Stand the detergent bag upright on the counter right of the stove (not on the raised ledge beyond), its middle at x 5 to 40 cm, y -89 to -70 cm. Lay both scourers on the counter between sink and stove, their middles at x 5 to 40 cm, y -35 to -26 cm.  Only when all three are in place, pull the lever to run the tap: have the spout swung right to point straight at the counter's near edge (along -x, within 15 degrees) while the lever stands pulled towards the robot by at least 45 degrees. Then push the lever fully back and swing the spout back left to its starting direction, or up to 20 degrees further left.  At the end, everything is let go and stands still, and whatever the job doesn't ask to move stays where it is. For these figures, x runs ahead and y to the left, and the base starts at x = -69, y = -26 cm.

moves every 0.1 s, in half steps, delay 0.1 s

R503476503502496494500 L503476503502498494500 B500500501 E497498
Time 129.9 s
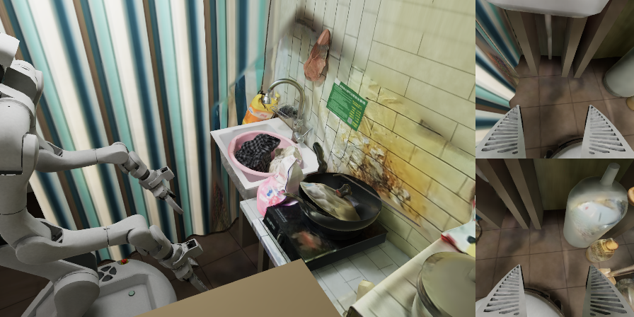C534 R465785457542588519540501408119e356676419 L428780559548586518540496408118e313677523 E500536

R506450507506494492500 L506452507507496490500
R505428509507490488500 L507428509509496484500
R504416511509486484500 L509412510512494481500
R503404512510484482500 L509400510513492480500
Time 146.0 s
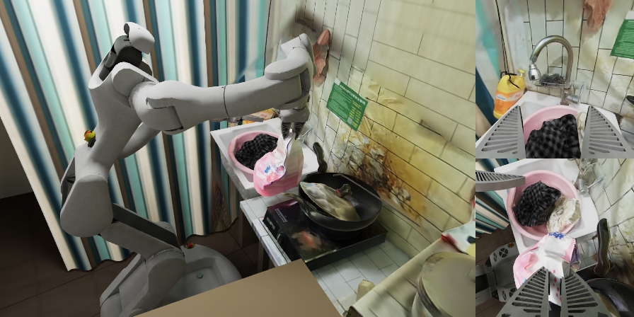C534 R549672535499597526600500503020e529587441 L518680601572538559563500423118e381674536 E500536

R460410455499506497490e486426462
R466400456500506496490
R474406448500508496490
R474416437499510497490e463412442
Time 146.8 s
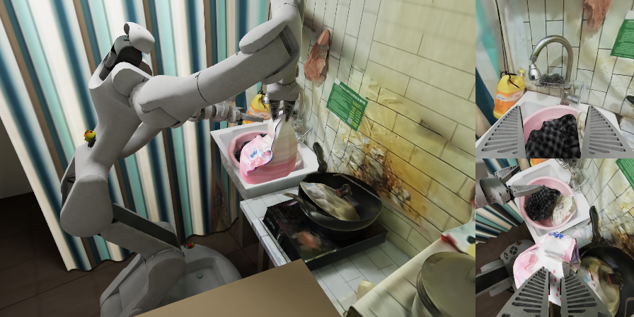C534 R536641507503597525599500487020e517562417 L518680601572538559563500423118e381674536 E500536

R520464394502514496490
R533470394502514496490
R539480395502512496490
R540486398503508497490
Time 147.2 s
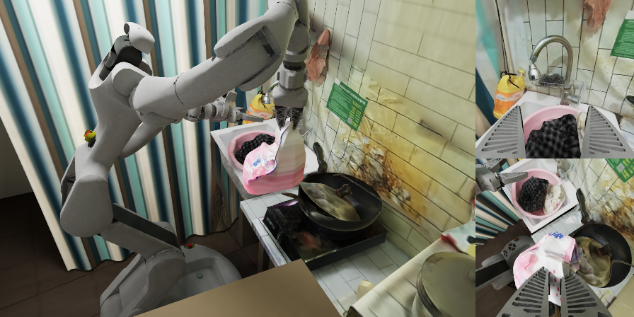C534 R542637485506597524597500478020e506560400 L519680601572538559563500423118e382674536 E500536

R542490398503508499490
R537492399503508499490e453530440
R539494399503508499490
R543484405503506497490
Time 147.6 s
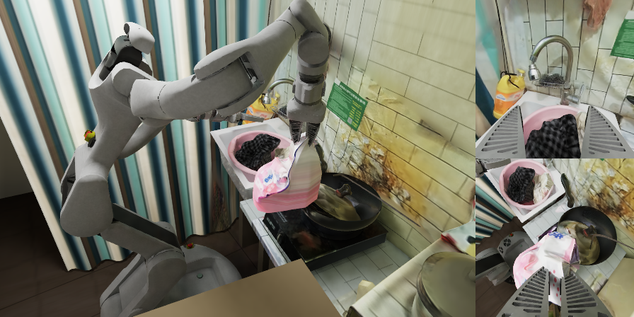C534 R549638465506597523596500473020e498566389 L519680601572538559563500423118e382674536 E500536

R548484405502506496490
R548486405502506496490
R558488407502504496490
R563490409e471488486
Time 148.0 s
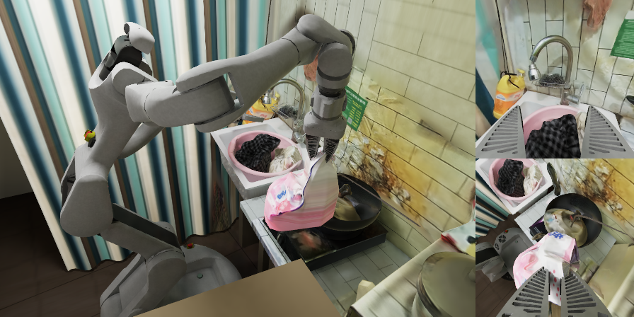C534 R558638444507597523595500469020e490570381 L519680601572538559563500423118e382674536 E500536

R570502414502496496490e487488495
R574506420502492496490
R577534434498488499490
R574558446497486503490
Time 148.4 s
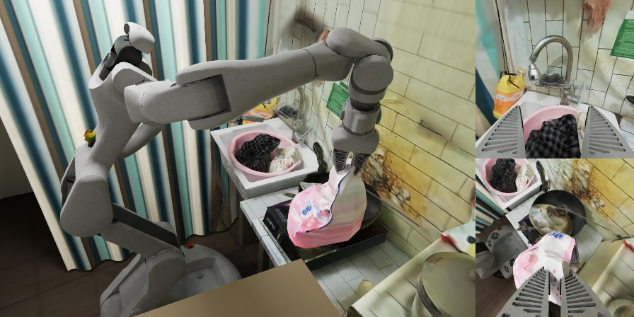C534 R575639427509596526596498474020e491570381 L519680601572538559563500423118e382674536 E500536

R569578459497484503490
R562590469498482506490
R545600480498486506490
R527610481498492506490
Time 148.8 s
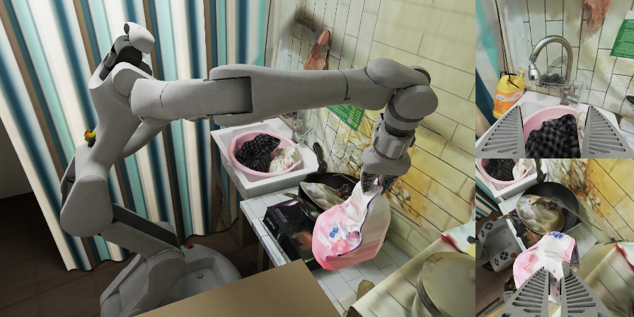C534 R588650422507596526599497484020e499573386 L519680601572538559563500423118e382674536 E500536

R509610489498496506490
R499610493
R493608497e508552497
R494604500e508552497
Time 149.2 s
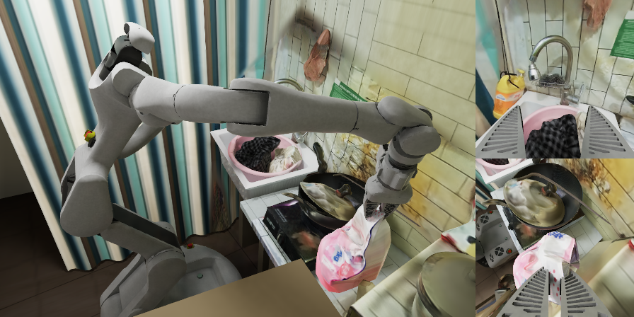C534 R593671421506596526599497488020e504582389 L519680601572538559563500423118e382674536 E500536

R489614491
R489610491
R494594493
R492586494
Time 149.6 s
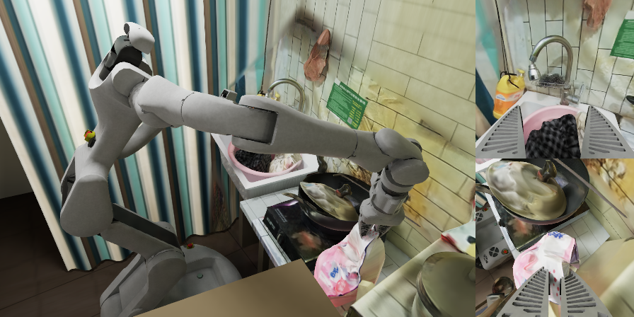C534 R593689421505597526599498487020e506589389 L519680601572538559563500423118e382674536 E500536

R491568496
R491554496
R493540497
R493536497
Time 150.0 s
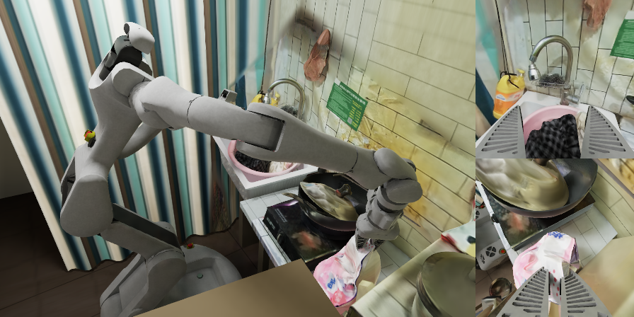C534 R593700420505597525599499487019e508593390 L519680601572538559563500423118e382674536 E500536

R493530497
R494526498
R494516500
R494508500
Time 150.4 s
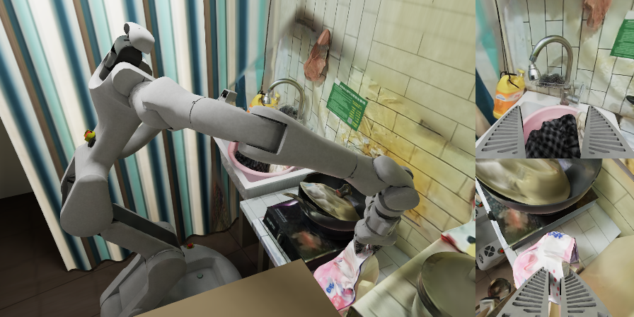C534 R593705420505597525599499487019e509595391 L519680601572538559563500423118e382674536 E500536

R496506500
R496506500
R496506500
R496504498
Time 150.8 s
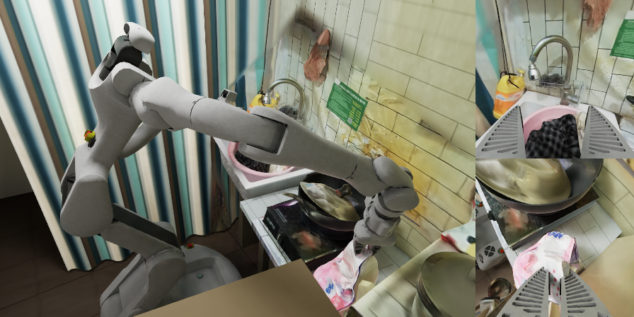C534 R592705420504597525599499487019e509595391 L519680601572538559563500423118e382674536 E500536

hold
R498500499500500500514
R498500499500500500507
R499500497500500500505
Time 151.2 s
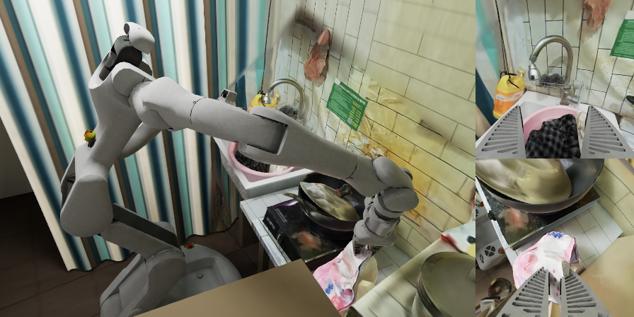C534 R592706420504597525599499487023e509595391 L519680601572538559563500423118e382674536 E500536

hold
hold
hold
R501498498500500500531
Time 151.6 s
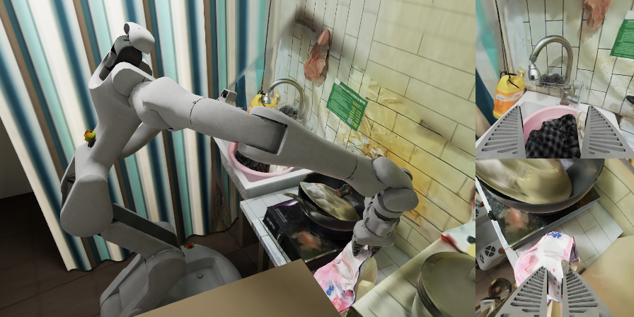C534 R592706420504597525599499487026e509595391 L519680601572538559563500423118e382674536 E500536

R501496498500500500531
R499470493500500500526
R497444486500500500513
R500420478500500500506
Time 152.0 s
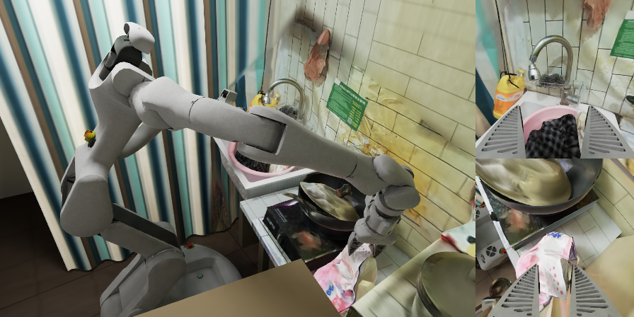C534 R592702419504597526599500487062e508594390 L519680601572538559563500423118e382674536 E500536

R502408475
R504412476
R503418477
R503452486
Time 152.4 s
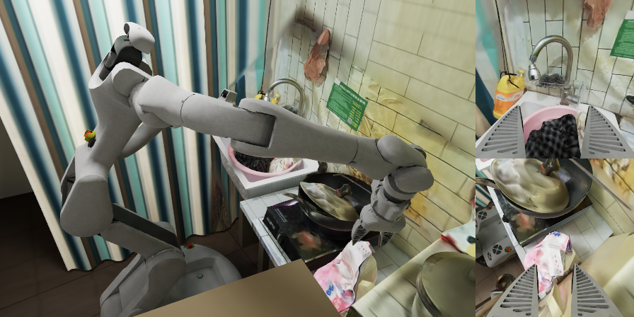C534 R591685415503597526599500488065e505589388 L519680601572538559563500423118e382674536 E500536

R505482493
R499500493
R499500493
R499502493
R498502495
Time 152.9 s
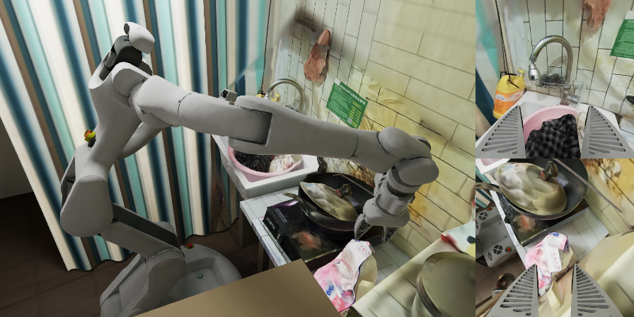C534 R591681414504596526599499487065e504588388 L519680601572538559563500423118e382674536 E500536

hold
hold
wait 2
L521498513500498500491
L541496526500496500491
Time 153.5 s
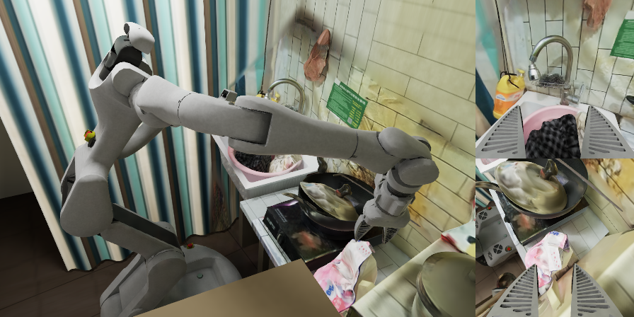C534 R591681414504597526599500487065e504588387 L520680601571538559564500423113e386675536 E500536

L564492539500492500479
L578490547499490502483
L587486551497490501477
L591482552498490499484
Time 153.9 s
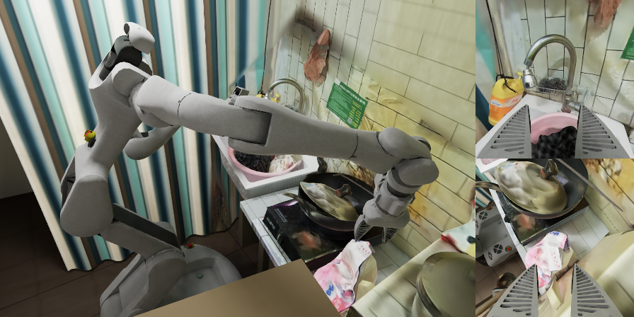C534 R591681414504597526599500487065e504588387 L532680609568539562568501426085e401677540 E500536

L584488549500492500485e599494543
L577498549500494500492e579490550
L566506551500498500495
L556514549
